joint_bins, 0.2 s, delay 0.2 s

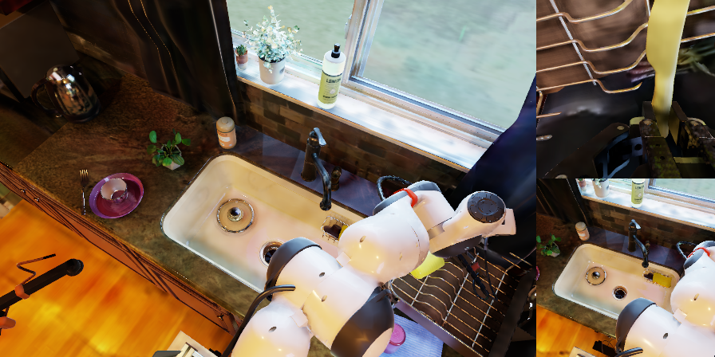R joints 2 36 -26 -94 25 152 -15, 738 -280 142, 40 -16 -90, 37 93 0, 19. Camera 78 -28 1074, 46 29 -84, 54 -84 0

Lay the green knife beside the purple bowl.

125 130 127 140 127 118 129 1
